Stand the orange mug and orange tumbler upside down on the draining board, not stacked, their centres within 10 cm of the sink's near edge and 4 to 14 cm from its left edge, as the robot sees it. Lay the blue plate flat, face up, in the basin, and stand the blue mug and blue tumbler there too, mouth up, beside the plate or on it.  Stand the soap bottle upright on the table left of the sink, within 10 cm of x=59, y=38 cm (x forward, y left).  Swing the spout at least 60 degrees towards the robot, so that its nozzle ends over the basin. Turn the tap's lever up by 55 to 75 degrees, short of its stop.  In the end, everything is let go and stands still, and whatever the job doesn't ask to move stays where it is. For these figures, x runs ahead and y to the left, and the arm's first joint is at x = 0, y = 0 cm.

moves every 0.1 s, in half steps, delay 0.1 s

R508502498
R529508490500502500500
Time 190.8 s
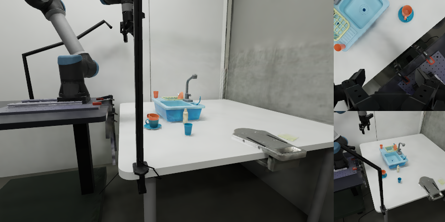C513 R447457504503600501457502410085

R565516476500504500500
R608530458500508502500
R649550437500512502500
R687572415500514502500
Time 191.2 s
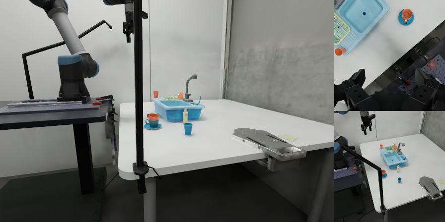C513 R453459501503600501456502410085

R716600393500518502500
R673586412500514502500
R684612393500516502500
R691640375500516502500
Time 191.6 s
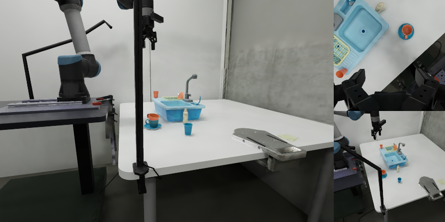C513 R476468491502600501450502413085

R652618397500514502500
R663650374498516502500
R666682358498518502500
R630652384498514502500
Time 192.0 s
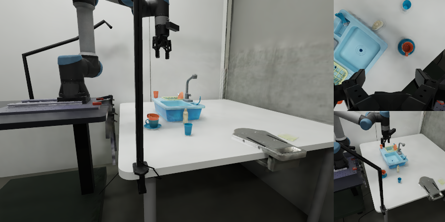C513 R497483478502600501445502417085

R633684366500516502500
R624708357500516502500
R594672384500512502500
R587694375500514502500
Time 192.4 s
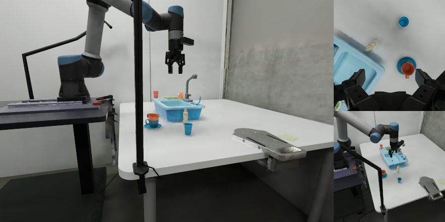C513 R513504462501600500439501421085

R575704376500514502500
R565716374500516502500
R546672401500512502500
R533662412500510502500
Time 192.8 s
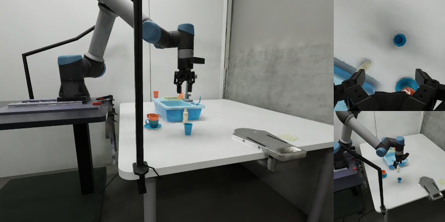C513 R524527447501600500435501424085

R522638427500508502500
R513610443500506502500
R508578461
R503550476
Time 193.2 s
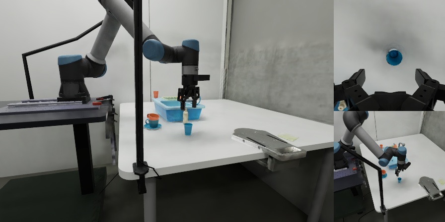C513 R527543438501600500432500427085

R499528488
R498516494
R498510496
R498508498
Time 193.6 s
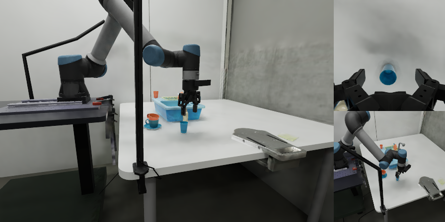C513 R528547436500600500431500427085

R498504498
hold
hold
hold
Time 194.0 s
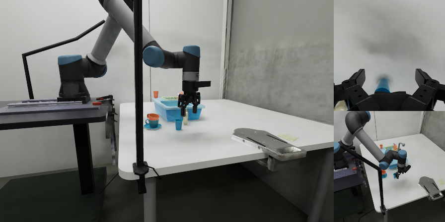C513 R527548436500600500431500427085

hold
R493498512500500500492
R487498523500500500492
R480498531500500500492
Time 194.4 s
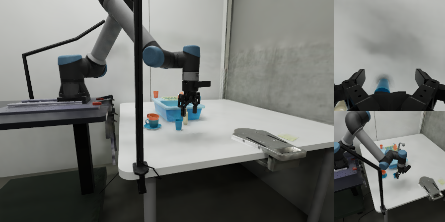C513 R527549436500600500431500427085

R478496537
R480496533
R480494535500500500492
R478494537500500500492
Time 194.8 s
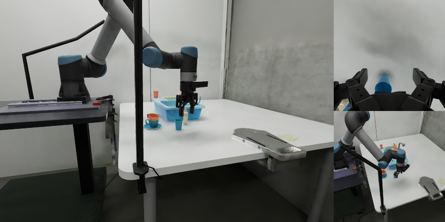C513 R525549439500600500431500427077

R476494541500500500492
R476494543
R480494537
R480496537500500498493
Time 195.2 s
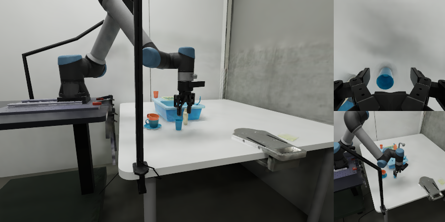C513 R522549444499600500431500427069

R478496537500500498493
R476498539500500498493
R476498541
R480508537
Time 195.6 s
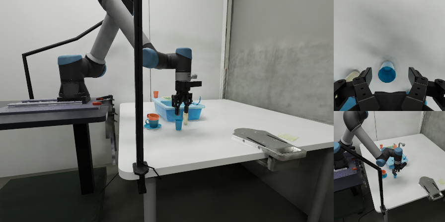C513 R519549448499600500431500427062

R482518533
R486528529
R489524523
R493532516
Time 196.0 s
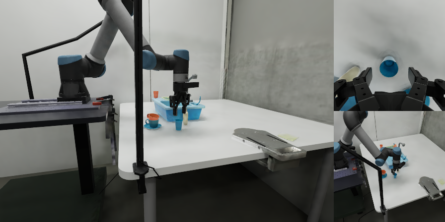C513 R517551451500600500431500427062

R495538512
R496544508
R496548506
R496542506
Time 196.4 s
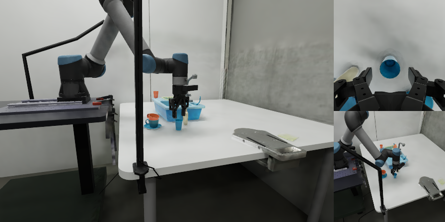C513 R517555452500600500431500427062

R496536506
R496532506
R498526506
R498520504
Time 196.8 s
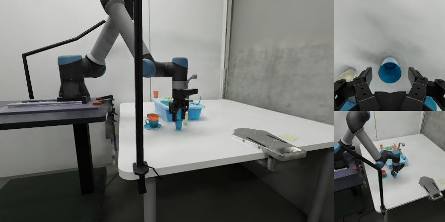C513 R516559452500600500431500427062

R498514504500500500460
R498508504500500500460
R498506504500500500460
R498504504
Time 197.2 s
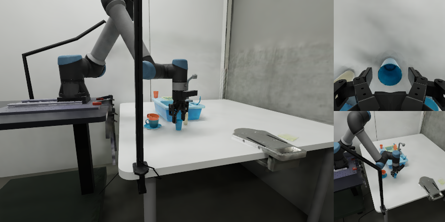C513 R516561452500600500431500427054

R498504504500500500460
R498502504500500500463
R498462504500500502463
R498420504500500502463
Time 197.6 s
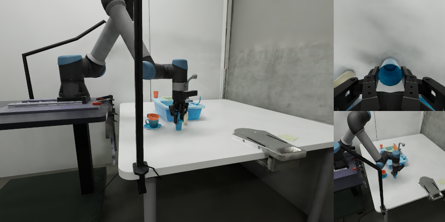C513 R516561453500600500431500427037

R498380504
R500350502
R500334500
R502326500
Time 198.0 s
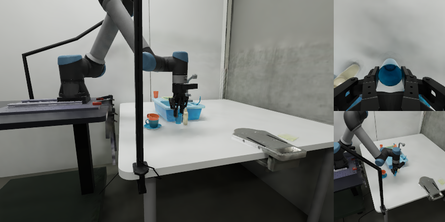C513 R516550453499600500431500427037

R502322500
R502320500
R502360500
R502400500
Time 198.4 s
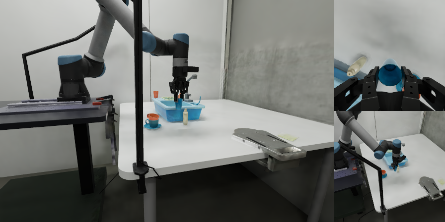C513 R516530453499600500431499427037

R502438500
R502464500
R502480500
R502494500
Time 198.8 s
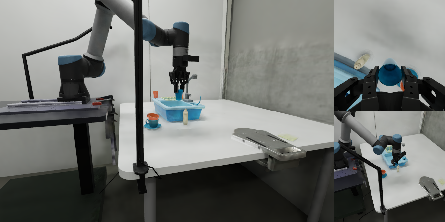C513 R516520453499600500431500427037

hold
R500510500
R500510500
R500510500
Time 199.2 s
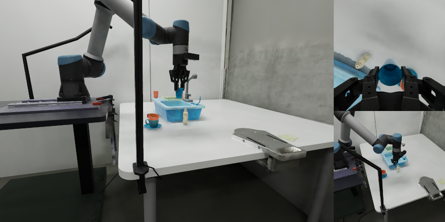C513 R516519453500600500431500427037

R498512500
R498510500
R496508500
R498504500
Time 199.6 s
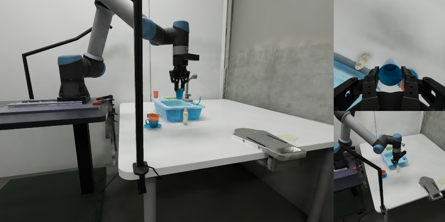C513 R516520453500600500431500427037

R498502500
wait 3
R499502512500496500490
R500508542500480500490
R499520588500456500490
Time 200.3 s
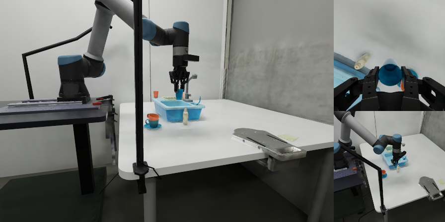C513 R516520453500600500432500427037

R496532642500428500490
R487544693500402498490
R475554732500382498490
R458560755500368500490
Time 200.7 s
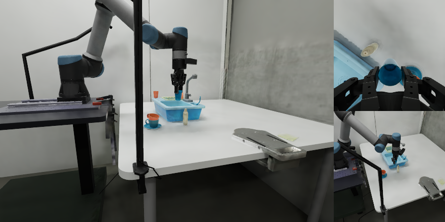C513 R516524468499600500453500412037

R461548703500394500490
R450548703500392500490
R439546696500394500490
R431546692500394500490
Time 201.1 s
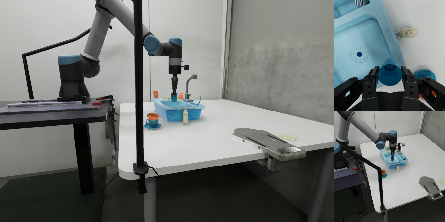C513 R511530495500600500499500400037

R430542674500402500490
R442532636500422500490
R459522590500448500490
R475512554500470500490
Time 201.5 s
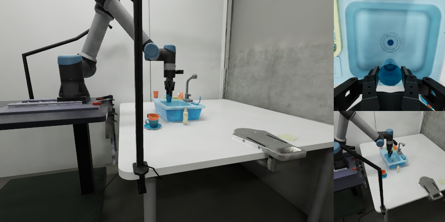C513 R503535515499600500538500408037

R488506527502484500490
R495502514502492498490
R498502506
R500500504
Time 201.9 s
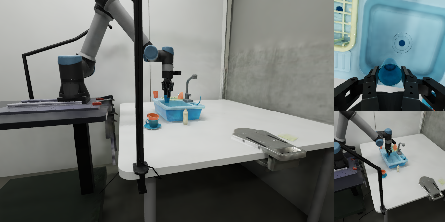C513 R501536520499600500547500412037

hold
hold
hold
hold
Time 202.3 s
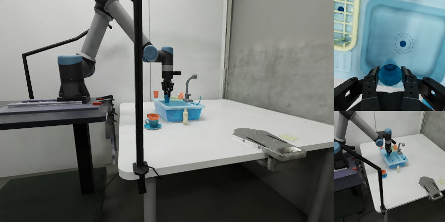C513 R501537521500600500548500412037

hold
R496508502
R492520504
R486530507
R482538509
R484546507
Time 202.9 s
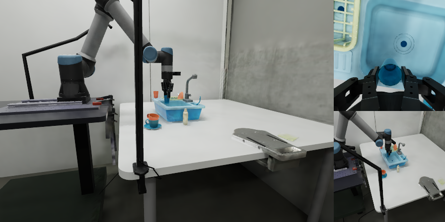C513 R500538521501600501548500412037

R488548505
R492552502
R496552500
R498544500
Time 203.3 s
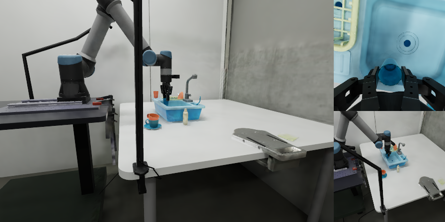C513 R499543522501600501548500412037

R498538500
R498534500
R498526500
R498522500
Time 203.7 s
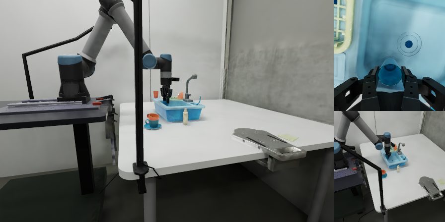C513 R499547522501600501548500412037

R498516500498500502514
R498512500498500502512
R498508498498500502512
R498506498500502502512
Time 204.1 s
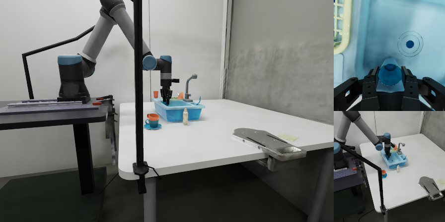C513 R499549522500600500548500412039

R500504498500502502507
hold
hold
hold
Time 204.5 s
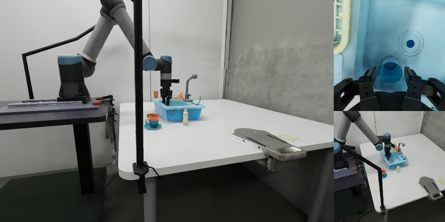C513 R498550522500600500548500412049

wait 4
R500460500
R500420500
R500420500
R500434502
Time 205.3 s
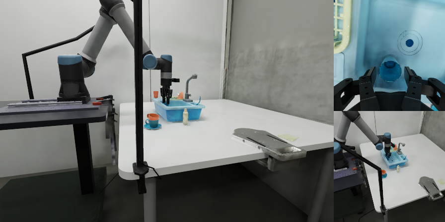C513 R498547522499600500547501412049

R500456502
R500474502
R502484502
R502490502
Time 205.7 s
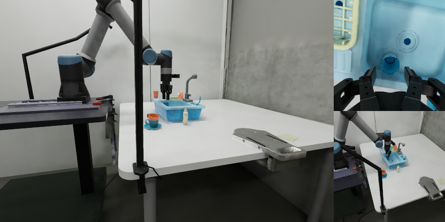C513 R498541522499600500547501412049

R502492502
R502496502
hold
hold
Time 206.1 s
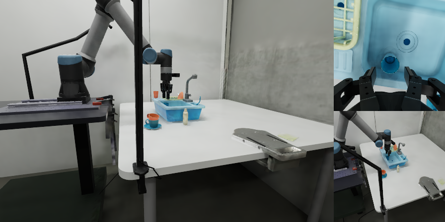C513 R498540522499600500547500412049

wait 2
R502502496500498500500
R509502489500492500500
R519502479500484500500
R532502464500474500500
R545504449500466500500
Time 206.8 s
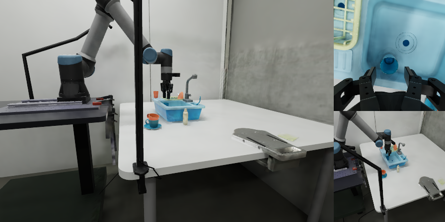C513 R500539521500600500550500413049

R556506435500456500500
R564506422500448500500
R571508410500442502500
R574508398500436502500
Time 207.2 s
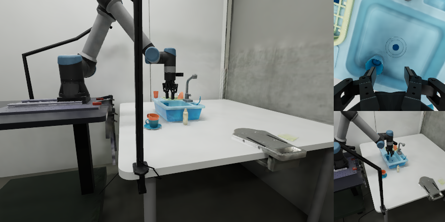C513 R506539514501600500564500423049

R576508389500432502500
R575508384500430502500
R573508380500430502500
R569510378500430502500
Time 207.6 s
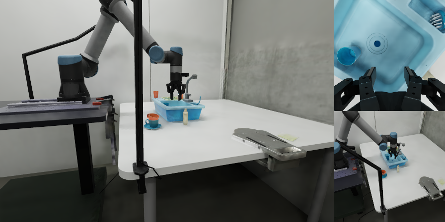C513 R516539502500600500582500443049

R563510380500432502500
R558510385500438502500
R548510395500444502500
R541510408500452502500
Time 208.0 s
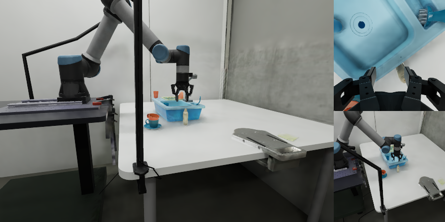C513 R524539488500600500595500469049

R532510422500460502500
R521508443500470502500
R512508461500480500500
R505508476500488500500
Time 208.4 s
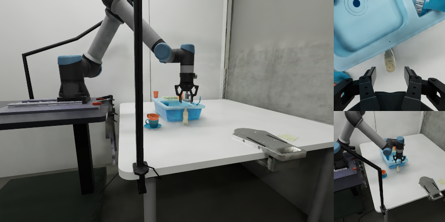C513 R528539479500600500599500486049

R501508486
R500508492
R498508494
R498508496
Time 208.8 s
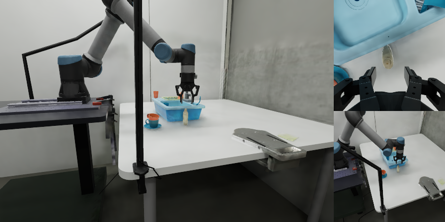C513 R529539477501600500599499490049

R498508496
R498506498
R498504498
hold
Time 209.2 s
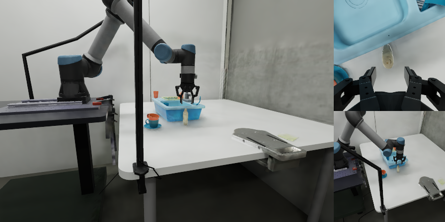C513 R529540476500600500599500490049

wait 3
R498512504500496500500
R496522506500492500500
R496534508500486500500
R495540510500484500500
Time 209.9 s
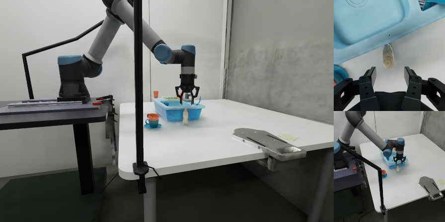C513 R529542476500600500600500491049

R495544510500484500506
R495548510500484500506
R497548510500486500506
R497548510500486500506
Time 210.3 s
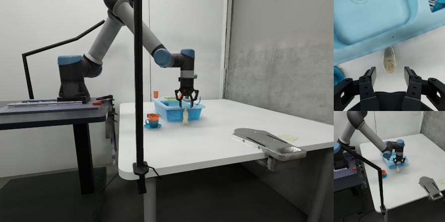C513 R528547477500600500600500497052

R498548508500490500500
R498548506500492500500
R498550506
R498550504
